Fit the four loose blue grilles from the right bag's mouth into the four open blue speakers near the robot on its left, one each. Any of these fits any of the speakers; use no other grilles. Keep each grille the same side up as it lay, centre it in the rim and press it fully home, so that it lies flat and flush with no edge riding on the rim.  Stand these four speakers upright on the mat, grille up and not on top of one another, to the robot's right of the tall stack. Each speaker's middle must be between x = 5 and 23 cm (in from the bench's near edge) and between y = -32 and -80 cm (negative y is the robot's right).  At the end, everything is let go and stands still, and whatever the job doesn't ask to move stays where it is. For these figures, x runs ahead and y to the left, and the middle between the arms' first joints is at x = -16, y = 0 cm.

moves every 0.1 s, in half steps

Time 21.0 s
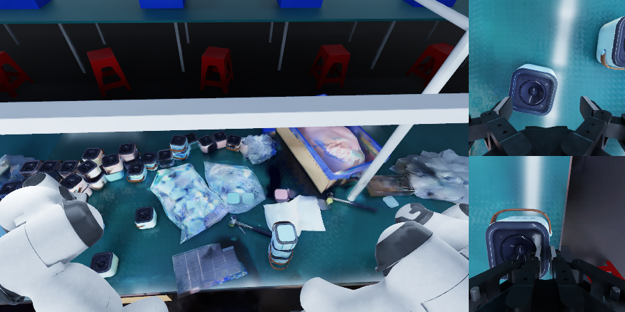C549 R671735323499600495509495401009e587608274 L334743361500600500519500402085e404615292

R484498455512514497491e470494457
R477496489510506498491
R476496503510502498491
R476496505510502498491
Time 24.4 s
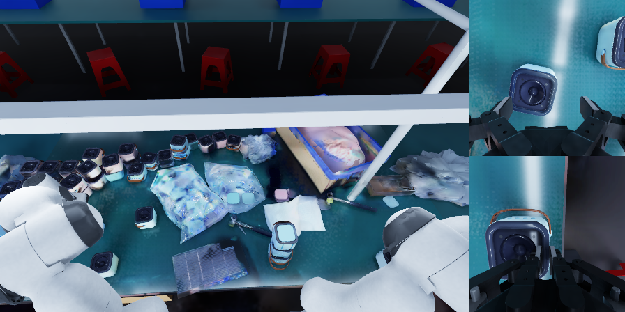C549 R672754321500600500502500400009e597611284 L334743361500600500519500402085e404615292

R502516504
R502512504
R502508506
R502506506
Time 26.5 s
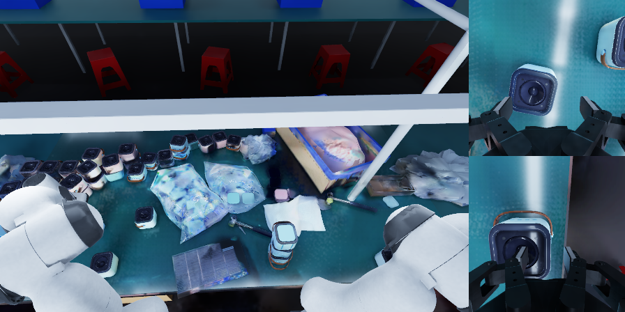C549 R673756322500600500505500400053e598612286 L334743361500600500519500402085e404615292

R484460491500500502533
R473458487500500502520
R467460481498500502507
R463466476
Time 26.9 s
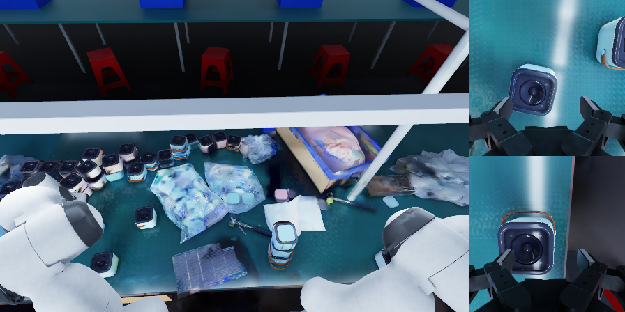C549 R673752323501600502505502400080e596611284 L334743361500600500519500402085e404615292

R461474470
R458480468
R460482468
R463482470
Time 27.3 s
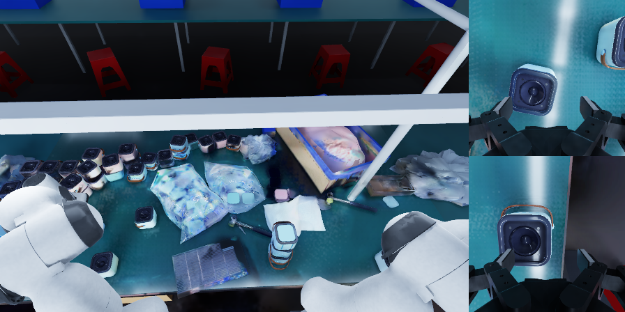C549 R670750322500600502506502400080e594610280 L334743361500600500519500402085e404615292

R467486472
R471488475
R475490475
R477492477
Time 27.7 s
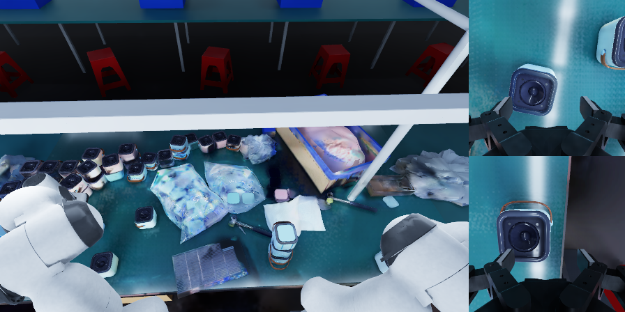C549 R669749321500600502506502400080e592609279 L334743361500600500519500402085e404615292

R479492477494502502500
R479492477494502502500
R481492481
R485492489
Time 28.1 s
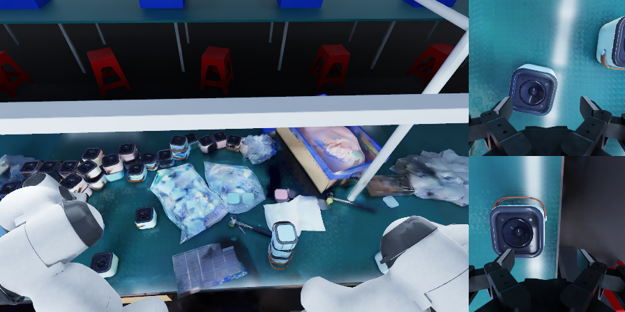C549 R667749319499600500505500400080e591609277 L334743361500600500519500402085e404615292

R492494496
R496498500
hold
R502504504
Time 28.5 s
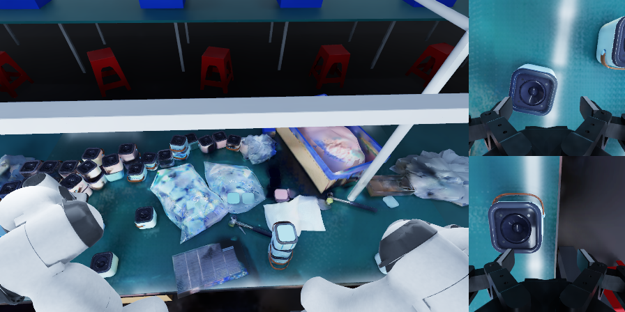C549 R666748318500600500505500400080e590608276 L334743361500600500519500402085e404615292

R502504504
R504504504
R504504502
R504504500
R504504500
R504504500
R504504502
R502504508e506502508
R499504528e507502516
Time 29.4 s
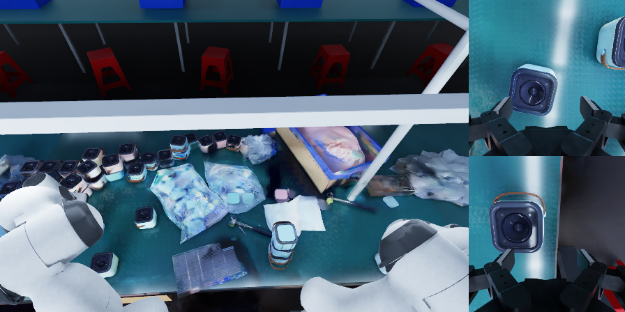C549 R666748319499600500505500400080e590608276 L334743361500600500519500402085e404615292

R491504560498500498500e509504528
R481504599e512508541
R464506640496500496500e513510559
R446512673496500496500e513514575
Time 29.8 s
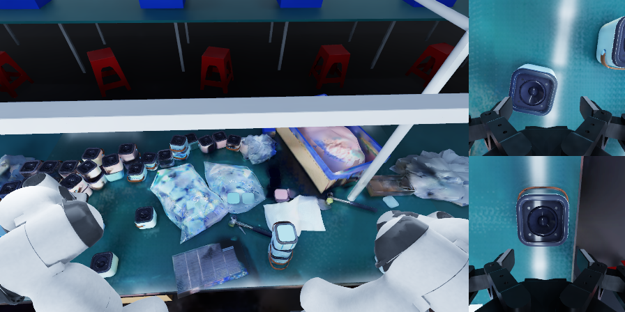C549 R661747332501600500504500400080e589609279 L334743361500600500519500402085e404615292

R421516698494500496500e512520590
R392520715494498496500e505524602
R358524725496498496500e495528608
R326528724e481530611
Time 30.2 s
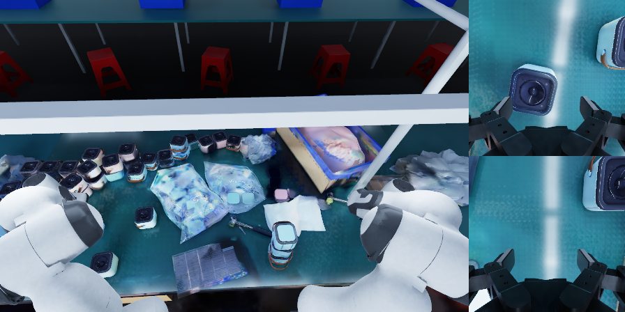C549 R642748364504600499505499400080e588611291 L334743361500600500519500402085e404615292

R375524654e488526583
R351526647498498498500e478528581
R322526642e468530582
R267526649500500500500e450534584
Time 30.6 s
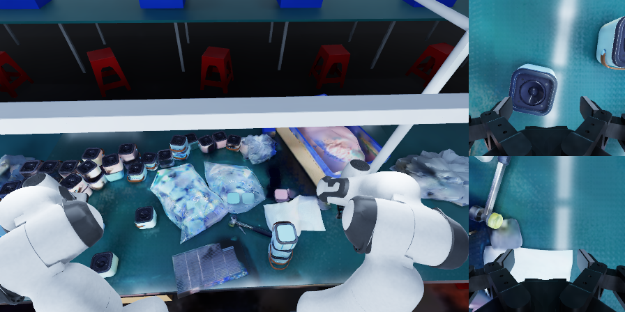C549 R619750384505600499505498400080e584614301 L334743361500600500519500402085e404615292

R313522613e459528566
R284526602502500502500e451532566
R272530583e445534563
R241530570500502504500e435538561
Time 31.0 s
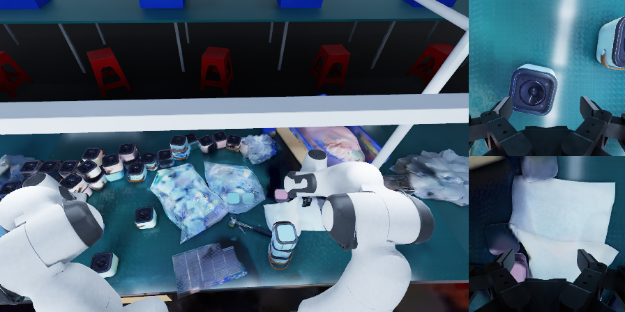C549 R583753400505600500505500400080e576617309 L334743361500600500519500402085e404615292

R304526549e450532548
R297526533e446532545
R305524519500502504500e446532539
R300522509500502506500e444532535
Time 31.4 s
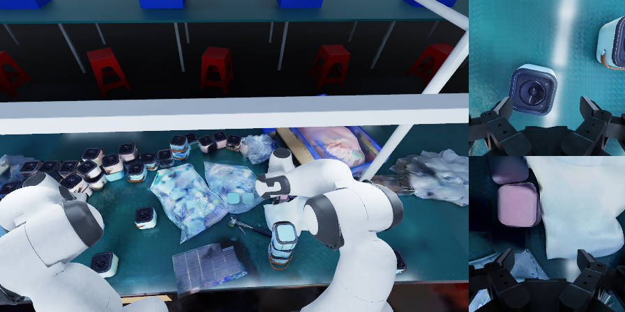C549 R545756405503600501505500400080e565621314 L334743361500600500519500402085e404615292

R306520499498502506500e445530531
R340518493498500506500e453528524
R394514499e469522521
R450512506e487516519
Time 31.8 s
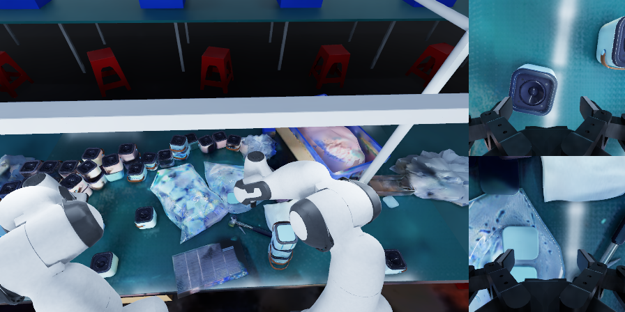C549 R520758402501600501505500400080e558624316 L334743361500600500519500402085e404615292

R487508513
R501504516
R501504514
R499502514
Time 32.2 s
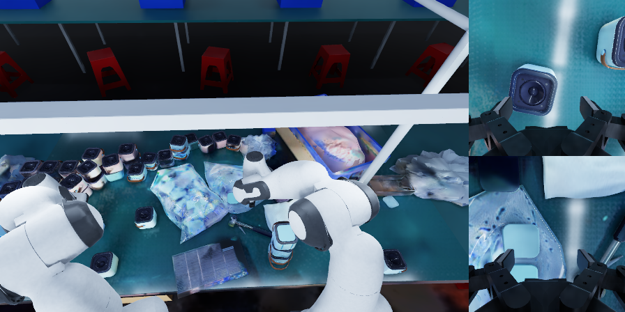C549 R520758402501600500505500400080e557624317 L334743361500600500519500402085e404615292

R496504510
R494504506
R494504502
R494502498
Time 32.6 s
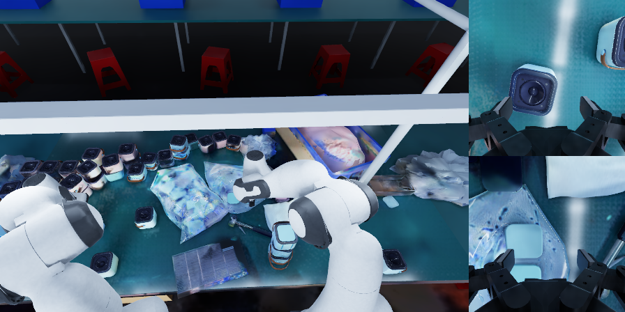C549 R520759404500600500504500400080e558625318 L334743361500600500519500402085e404615292

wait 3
R502496500
R502496500
R502498500
R502498498
hold
hold
R501516522
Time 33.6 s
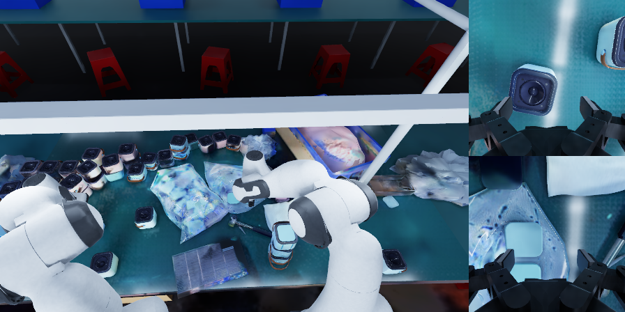C549 R519759404500600500505500400080e558625318 L334743361500600500519500402085e404615292

R500530542
R498540554
R498554552
R498560544
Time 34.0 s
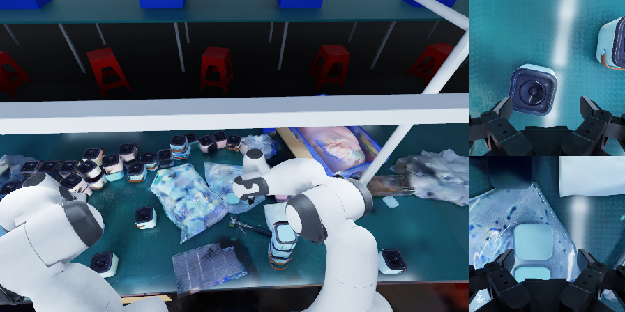C549 R519762409499600500505500400080e557629323 L334743361500600500519500402085e404615292

R498558534
R497550528
R497540524
R497530522
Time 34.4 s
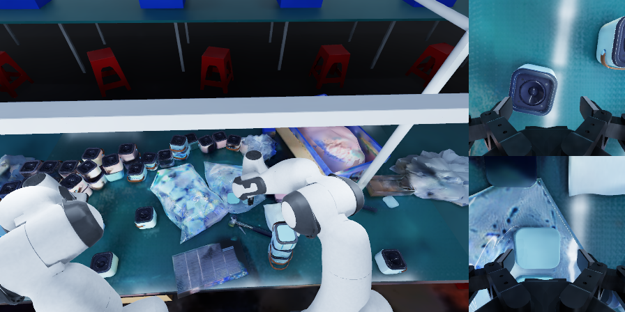C549 R519769411500600498504498400080e556634327 L334743361500600500519500402085e404615292

R497526522
R499522522
R499524520
R499526518
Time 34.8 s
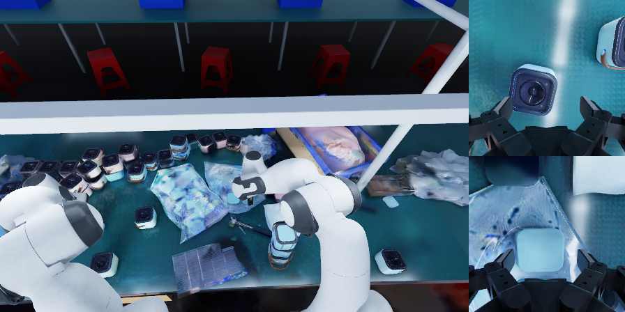C549 R519771412500600497504497400080e556636329 L334743361500600500519500402085e404615292

R499524516
R499520514
R499514514
R499510514
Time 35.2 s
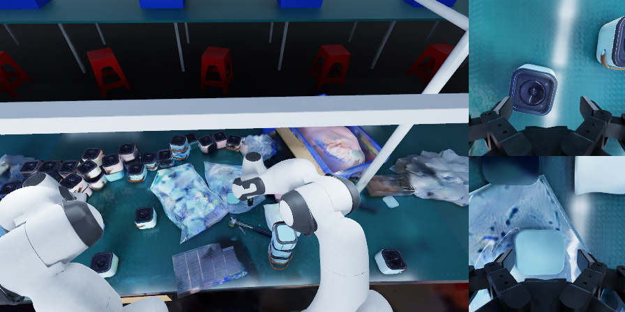C549 R519773412500600497504497400080e556637329 L334743361500600500519500402085e404615292

R499508516
R499508514
R499508512
R498508508
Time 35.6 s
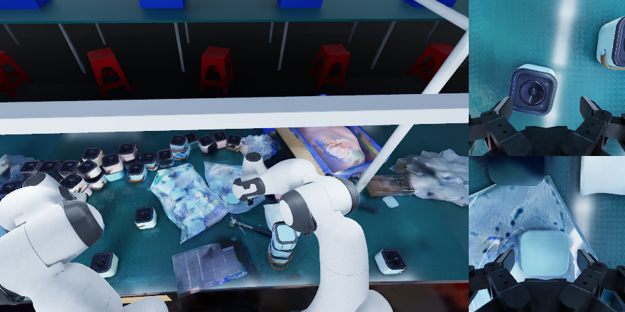C549 R519773413500600499505499400080e555637330 L334743361500600500519500402085e404615292

R498506504
hold
hold
hold
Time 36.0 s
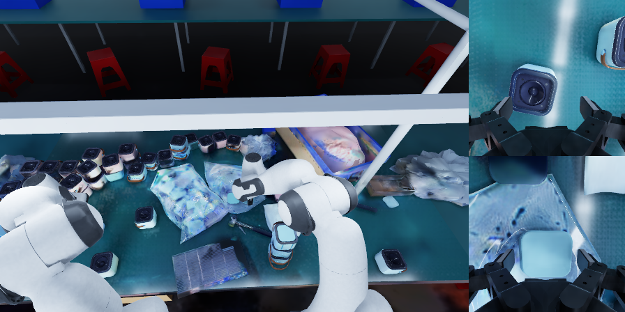C549 R519774414500600500505500400080e555638330 L334743361500600500519500402085e404615292

hold
hold
hold
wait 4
R500498496500504500460 L500500500500500500460
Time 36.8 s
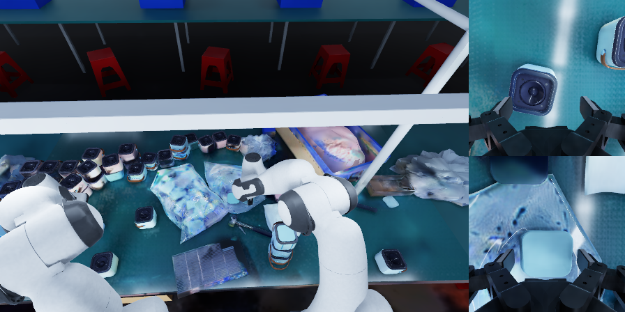C549 R519774414500600500505500400080e555638330 L334743361500600500519500402085e404615292

R500498496500504500460 L502500500500500500460
R500498496500502500461 L500500500500500500460
R500498496500502500477 L500500500500500500463
R500498496500500500478 L500500500500500500479
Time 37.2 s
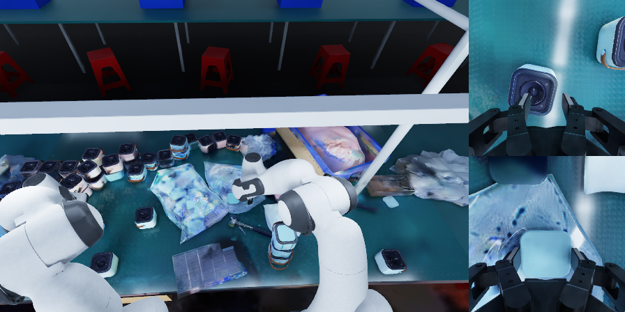C549 R519774414500600500504500400062e555638330 L334743361500600500519500402036e404615292

R500498496500500500478 L500500500500500500489
hold
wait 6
R506468492 L525500513
R511440487 L549500528
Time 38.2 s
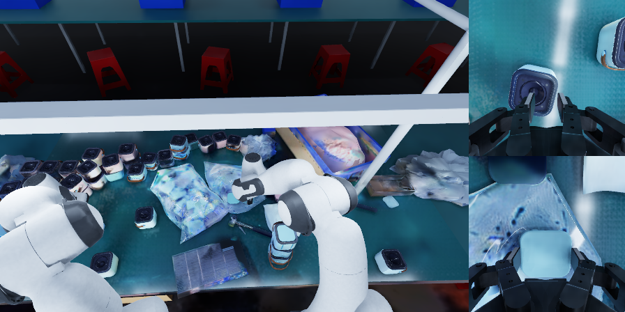C549 R519773414500600500504500400062e555637329 L335744362500600500519500402030e404615292

R513428483 L558500531
R530428463 L572498535
R547436442 L578496534
R561446425 L582494534
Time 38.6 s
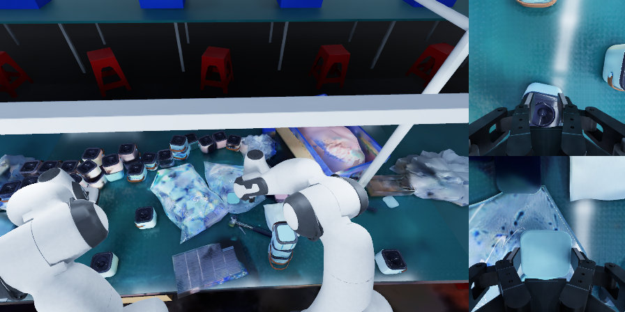C549 R521765412500600502504502400062e557631325 L343744368501600500519499402030e406615293

R555460431 L565492525
R553464433 L565492527
R547466438 L569492529
R547466438 L578494534
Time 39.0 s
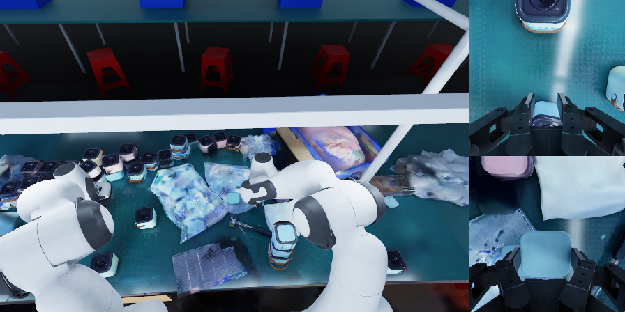C549 R530759401502600500502500400062e561623316 L356744374502600499520499402030e409615294

R536474454 L559494525
R521480471 L561494527
R507486488498496504490 L563494527
R500492496498496506490 L574494533
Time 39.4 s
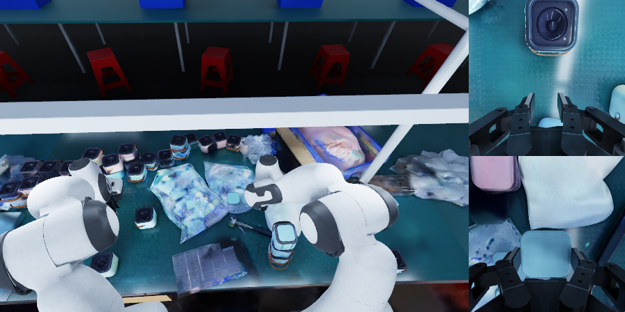C549 R534757396502600500502500400062e563619311 L364744379502600499519499402030e411615294

R496496500498496506490 L557494525
R496498502498496506490 L561494529
R496498500 L559494529
R496498500 L560494531
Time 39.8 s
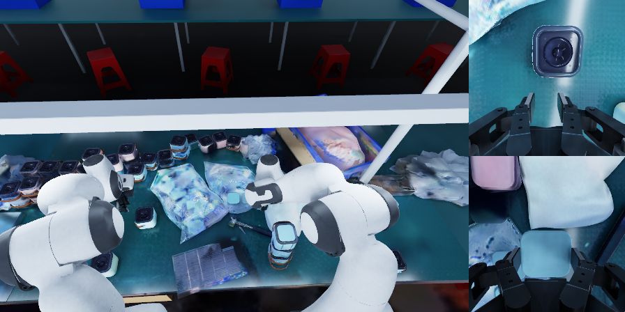C549 R534757396501600500504500400062e563619311 L376744384502600499519499402030e414615295

R496498500 L554494532
R496498500 L545494530
L533494526
L525496523
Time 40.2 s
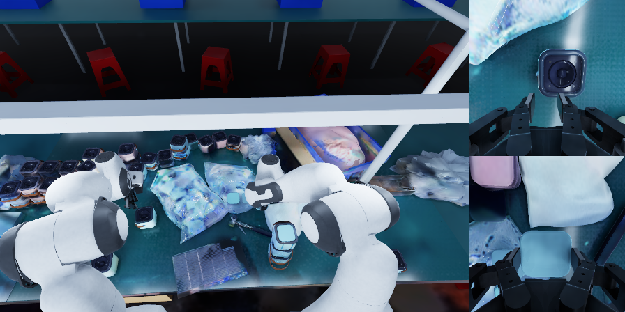C549 R533757396500600499504499400062e563619311 L384744388502600499519499402030e416615296

L517498519
L515498517
L513500517
L513500517
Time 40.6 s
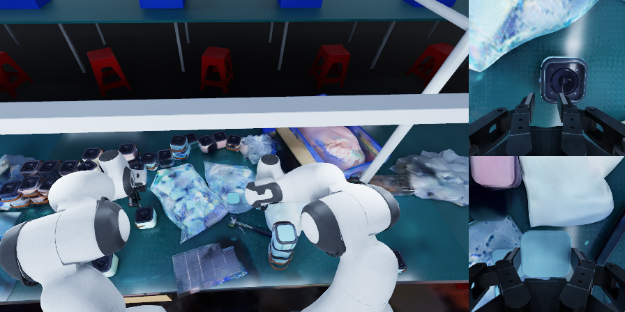C549 R533756396500600500504500400062e563619311 L387743389502600500519499402030e416615296

L513500517
L511502518
L507502514
L501504512
